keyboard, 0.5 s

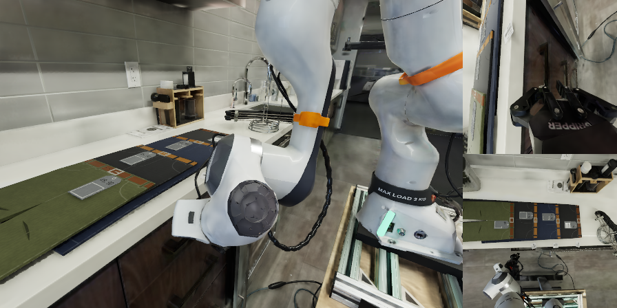R -63 403 467, -28 68 67, 65 65 -39, 28. Camera 523, 1 37 93, 100 -3 0

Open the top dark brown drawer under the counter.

-
